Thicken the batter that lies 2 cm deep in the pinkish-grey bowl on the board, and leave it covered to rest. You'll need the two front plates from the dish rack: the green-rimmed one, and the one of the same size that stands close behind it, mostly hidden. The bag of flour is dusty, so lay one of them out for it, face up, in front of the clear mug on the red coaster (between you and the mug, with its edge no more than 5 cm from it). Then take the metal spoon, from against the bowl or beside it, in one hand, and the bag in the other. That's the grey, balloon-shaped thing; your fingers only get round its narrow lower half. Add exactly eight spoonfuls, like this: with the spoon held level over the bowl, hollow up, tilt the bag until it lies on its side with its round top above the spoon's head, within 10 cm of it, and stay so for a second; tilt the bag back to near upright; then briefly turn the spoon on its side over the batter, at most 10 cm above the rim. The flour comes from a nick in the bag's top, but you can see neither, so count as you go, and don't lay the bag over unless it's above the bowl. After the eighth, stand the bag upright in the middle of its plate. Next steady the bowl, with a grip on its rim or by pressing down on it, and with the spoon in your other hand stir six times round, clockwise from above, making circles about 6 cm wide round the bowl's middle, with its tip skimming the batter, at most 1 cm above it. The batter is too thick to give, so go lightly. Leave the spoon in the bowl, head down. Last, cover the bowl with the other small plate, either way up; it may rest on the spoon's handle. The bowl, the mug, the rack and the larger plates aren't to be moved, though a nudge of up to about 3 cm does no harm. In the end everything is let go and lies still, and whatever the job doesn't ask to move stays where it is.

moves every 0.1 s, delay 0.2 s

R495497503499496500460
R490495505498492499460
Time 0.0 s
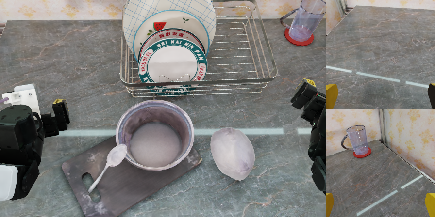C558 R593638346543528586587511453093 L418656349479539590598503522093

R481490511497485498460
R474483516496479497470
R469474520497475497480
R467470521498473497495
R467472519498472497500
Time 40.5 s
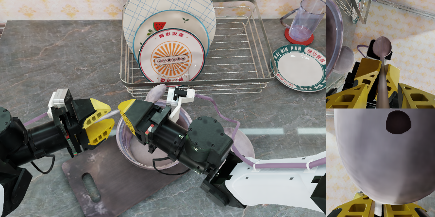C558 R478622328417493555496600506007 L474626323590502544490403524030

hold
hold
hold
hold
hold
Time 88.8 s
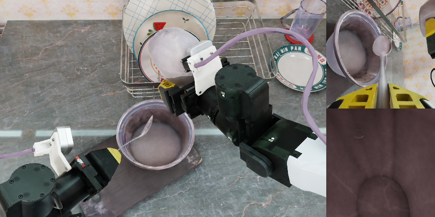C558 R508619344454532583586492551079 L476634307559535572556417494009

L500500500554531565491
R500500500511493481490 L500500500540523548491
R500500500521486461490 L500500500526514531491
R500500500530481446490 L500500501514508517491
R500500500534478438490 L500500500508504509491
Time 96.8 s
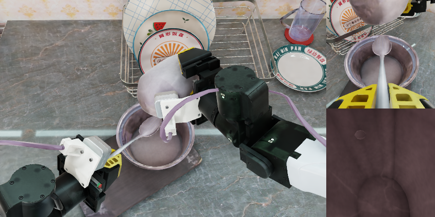C558 R510620345455533583493406533079 L475632308560535572577500436009

R499497500463524570490
R499497500463525571490
R499496501463525571490
R499495501474518551490 L500500500485492483491
R500495501484511532490 L500500500471484465491
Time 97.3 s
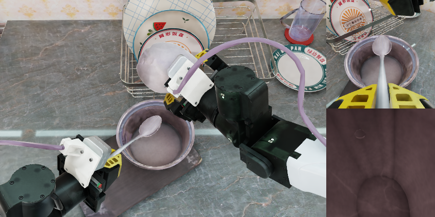C558 R509621344454533583569454556079 L475632308560535572577500436009

R499495501493505516490 L501500500460478452491
R499495501498502508490 L501500499454475444491
R499495501500501503490 L501500499451473441491
R499495501 L500500500450472439491
R510496506 L500500500449471438491
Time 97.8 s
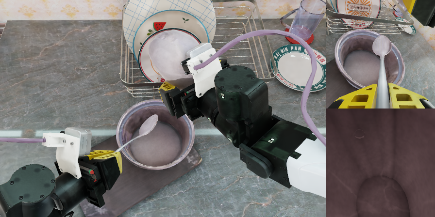C558 R509620344454533582586492551079 L475633307560535572576446463009

R520497512 L500500500449471438491
R532498517501501500490 L500500500463479455491
R539499519 L501500499477488472491
R539500516501499499490 L501500499488494486491
R525500507501497498490 L501500499494498493491
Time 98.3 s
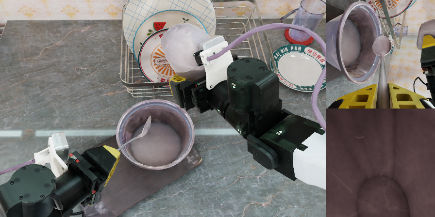C558 R516620349457533584588495547079 L476635306559535573525406525009

R523501504501495498490 L500501500497499497491
R526502505501495497490 L500500499
R533504508501495497490
R527504506501497497490
R525506506500496497490
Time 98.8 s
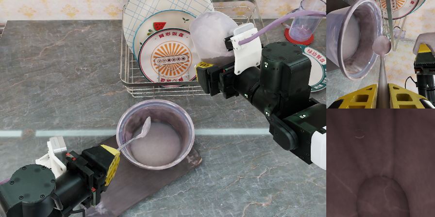C558 R529620357459533585589497545079 L477635306558535573515407533009

R524507507500495497490
R528509510499494497490
R524509509499496497490
R523511511499495497490 L500501500509506512491
R522508513500494497490 L500501500519511523491
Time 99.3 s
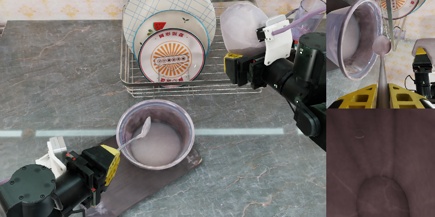C558 R544621362462534586591498541079 L477635306558535573514407533009

R526506516500494498490 L500501500526516532491
R522502513501496498490 L500501500522513527491
R521502513501495498490 L500501500524514530491
R521503514501494498490 L500501500527515533491
R526506517501494498490 L501500500531518537491
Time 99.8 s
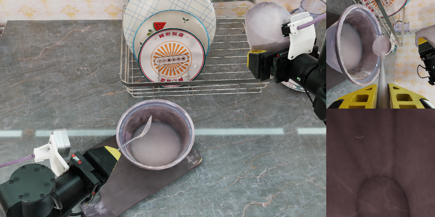C558 R557625368465537586592499538079 L476635306559535573540409511009

R522506513500496497490 L500500500524514530491
R522508512500496497490 L500500500525514531491
R521508513500495498490 L500500500527516533491
R526510516500495498490 L501500500531518537491
R523510512499496498490 L501500500524514529491
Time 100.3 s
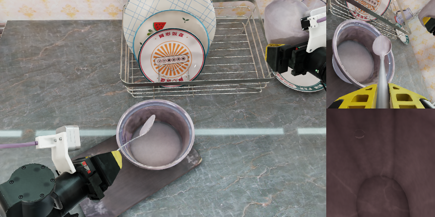C558 R569627374466537586593499537079 L475634307560535572569431476009

R523512511499496498490 L501500500525514531491
R521514512499495498490 L500500500527515533491
R526517515499495499490 L500499500531517537491
R520516510498496499490 L500499500524513529491
R520518509498496499490 L500500500516509519491
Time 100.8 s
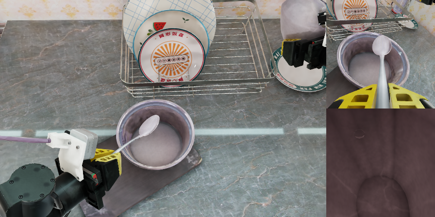C558 R581631381468538587594499535079 L475633308560535572580473446009

R518520510498496499490 L499500501509504511491
R523523514498496499490 L500500501505502506491
R518521509498496499490 L500500500503501504491
R516526506497497499490
R513529506498497499490
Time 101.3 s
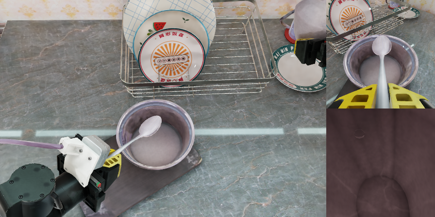C558 R593638387472541587595501531079 L475632308560535571577498436009

R514533509498497499490
R513540508498499499490
R510540506498499499490
R506535504500499498490
R503521503
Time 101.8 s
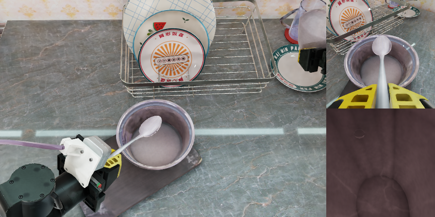C558 R600652390474547585596504527079 L475632308560536571576500435009

R503518502502499497490
R502518500502499498490
R501523499
R500527497
R499524495
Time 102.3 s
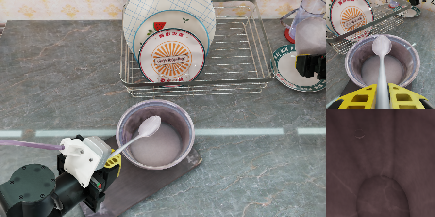C558 R601659392475546585596503527079 L475632308560536572577501436009

R498522494
R498521493
R498523492
R497527491497499499490
R497529490496499500490
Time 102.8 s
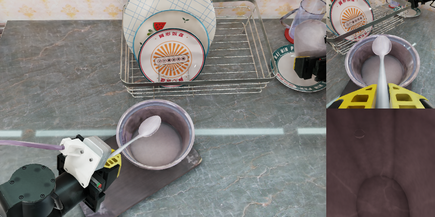C558 R602661393476545586596502526079 L475632308560536572577501436009

R497527490496499500490
R496524491497499500490
R496521491497499500490
R496519491497498500490
R495519490497498500490
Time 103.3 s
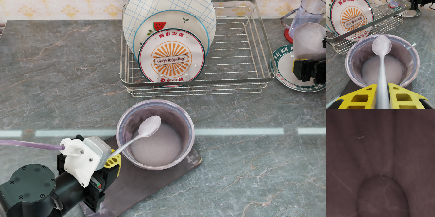C558 R602664393476545586597502526079 L475632308560536572577501436009

R495519490497498500490
R496517491497498500490
R497512494
R498504498
hold
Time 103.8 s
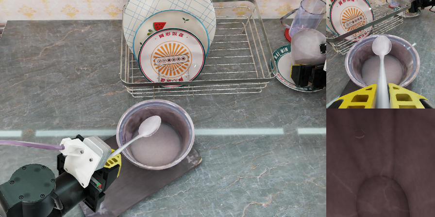C558 R601668391476547585597503526079 L475632308560536572577501436009

hold
hold
hold
hold
hold
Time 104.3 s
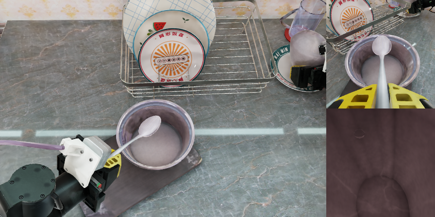C558 R601669391476548585596502526079 L475632308560536572577501436009

hold
hold
hold
hold
hold
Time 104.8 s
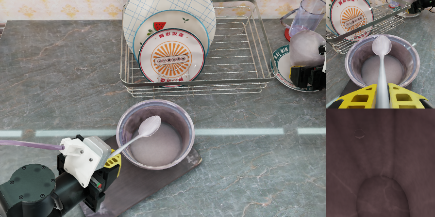C558 R601669391475547585596502527079 L475632308560536572577501436009

R500502500
R500503500
R500505500
R500506500
R501505499
R500505499
R500505498
R501505498
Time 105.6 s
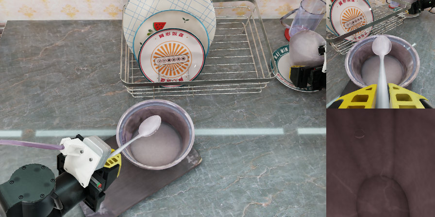C558 R601669391475546585596502528079 L475632308560536572577501436009

R501505498
R500505498
R500505498
R500505498
R500505498
R500504498
R500504498
R500505498
R500504499
R501502498498501501515 L501499501498500501491
R501501498498501501515 L502499501497500502491
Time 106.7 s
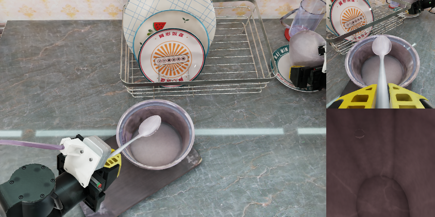C558 R601669391475546585596501528079 L475632308560536572577501436009

R501500498498501501514 L504497502494500504491
R500501497 L504500503491500506491
R500501497 L504503503489500508491
R500501497 L502505502488499509491
R502499492 L502507501487499509491
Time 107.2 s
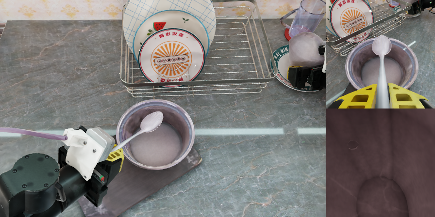C558 R601669391475545586596501528093 L477629310558540571577500436009

R503498488 L501507500486499509491
R505495478 L500507500486499509491
R507488473 L500508499486499510491
R507477467 L501509498486500510491
R508472463 L500509498485500510491
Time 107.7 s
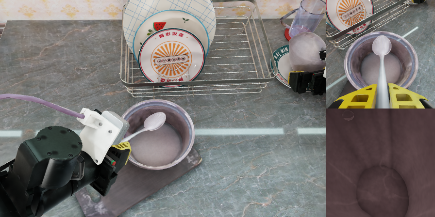C558 R602671387475547585596503527093 L479627312552554565578499438009

R501469461498499499500 L500509498485499510491
R494468460496498499500 L499509498485499510491
R490477469495498500500 L497511497488499508491
R480485469491498502500 L496511496489499507491
R472491467486500503500 L495511496489499507491
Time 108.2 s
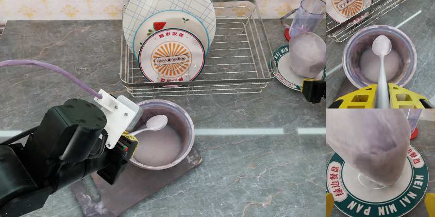C558 R605662374477546586597502525093 L482625313546567558579499439009

R468494465483500504500 L497509498489499507491
R464491466482501503500 L497508499489499507491
R462493466481502503500 L497509498489499507491
R461498462478504503500 L496509498488498507491
R461501460476505504500 L496509497488498508491
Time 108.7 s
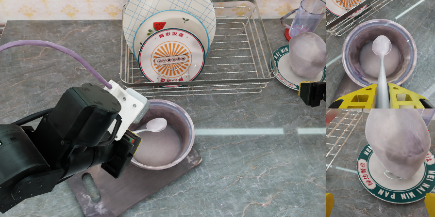C558 R596654366474552581596505528093 L483624314541575553580499440009

R462501460475506503500 L496509497488498508491
R463502459475507503500 L496510496488498508491
R463502459474507503500 L495510496488498508491
R465499460475507502500 L495510496487498508491
R466495462476507501500 L495510496487498508491
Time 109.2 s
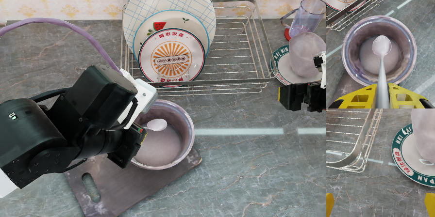C558 R579650357471565570595514526093 L485623316535581547581499441009

R466490465478507501500 L494511496487498509491
R467487466479508500500 L493512495487498509491
R468487466479508500500 L493511495487498509491
R468488465478508499500 L493512495488498509491
R468488465478508499500 L493512494488498509491
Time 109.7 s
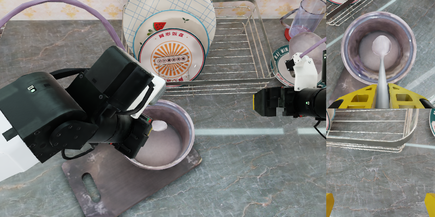C558 R562649347468578554595524521093 L486622317529587540582499443009

R468488465478508499500 L492513494488498509491
R469491466477507498500 L492514494488498508491
R469495466476507497500 L492515494488498508491
R470500466475507497500 L492516493488498508491
R470502465474507496500 L492518494489498507491
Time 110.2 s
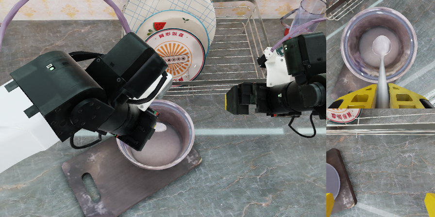C558 R544643340464584540593533515093 L487622318523591534583500444009

R471501466475507496500 L491520493490498507491
R473500469476507496500 L491520493491498506491
R484501472480506495500 L491518494492498506491
R489501474482505494500 L491519494492499505491
R490501474483504495500 L491519494492499505491
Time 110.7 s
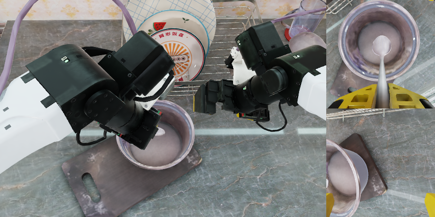C558 R527642335462590522593538505093 L488624318519593530584500445009

R488499476484503495500 L491520494493499505491
R490499476485502496500 L491521493493499505491
R493499477486502496500 L492522493493499505491
R496499477487502496500 L492522494493499505491
R497499477488501495500 L492521494493499505491
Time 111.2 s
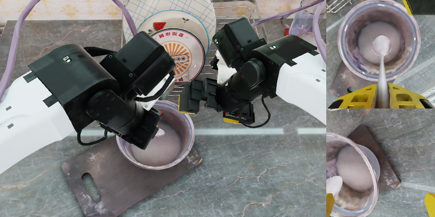C558 R520642333463592514592538497093 L487624318519594529584500446009

R497499478488500495500 L493521494493499505491
R497499478489500495500 L493522495493499505491
R497499479489500495500 L493523495493499505491
R500499479490500495500 L493522494493499505491
R503499480491500495500 L493521494494499504491
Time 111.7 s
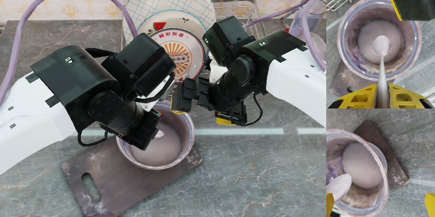C558 R516641332462592510592539495093 L487625318518594529584500446009

R506500481491500495500 L493520495494499504491
R506500481492500495500 L493519495494500504491
R506500481492500495500 L494517496495500503491
R507500482492500494500 L495514496495500503491
R506499483493499495500 L497510498496500502491
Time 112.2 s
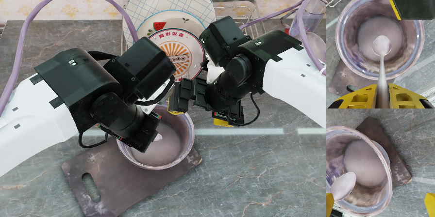C558 R515641331462592508592539493093 L487628317517595527584501446009

R507501485494499495500 L499505499
R508503488494500496500 L498502499
R507504491496500496500 L498501498
R505502495497500497500 L498500498
R503501498
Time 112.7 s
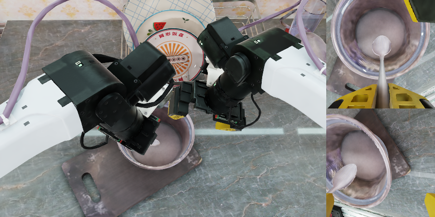C558 R516641328464593504593536492093 L486631317515596524585500447009

hold
hold
hold
hold
hold
